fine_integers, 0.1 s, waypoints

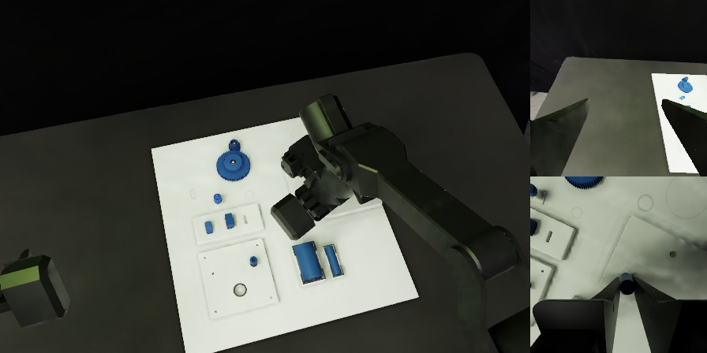R 422 -167 52, 22 10 -97, 41 -91 0, 13. L 347 252 281, 77 0 -64, 1 -100 1, 85. Camera 150 0 760, 43 -12 -90, -26 -97 1
42170,-16719,5168,-29971,-6447,-3644,1267,34683,25165,28135,28417,272,13257,8518

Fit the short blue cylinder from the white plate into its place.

42076,-16664,7486,-30021,-6478,-3652,0,34695,25231,28158,28421,312,13279,8518
